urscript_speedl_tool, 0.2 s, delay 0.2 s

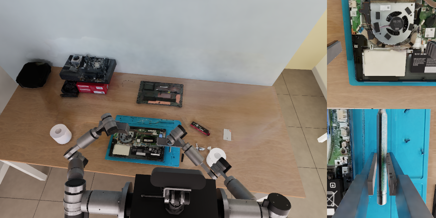R 52 1242 536, 4 95 31, 99 -1 -11, 11. L -276 1138 566, 1 98 20, 99 1 -10, 92. Camera 1277, 0 83 55, 100 0 0

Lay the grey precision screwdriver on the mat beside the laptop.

speedl(in_tool([-0.011, 0.002, 0.028, 0.00, 0.00, 0.00]), a=5) # right
rq_move(255) # right
speedl(in_tool([0.000, 0.000, 0.000, 0.00, 0.00, 0.00]), a=5) # left
rq_move(0) # left
